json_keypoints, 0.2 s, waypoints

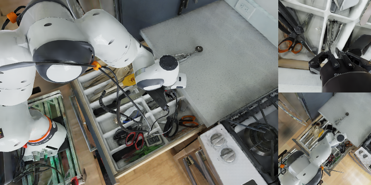R 604 -2 -91, 14 7 -99, -28 96 3, 27. Camera 299 -345 783, 18 41 -89, 92 -39 1
{"arm": {"points": [587.8, -10.4, 27.4, 610.7, -24.3, -91.9, 597.8, 20.7, -90.4]}}

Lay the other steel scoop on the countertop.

{"arm": {"points": [603.5, -12.4, 22.1, 628.1, -25.3, -96.9, 615.2, 19.8, -95.3]}}
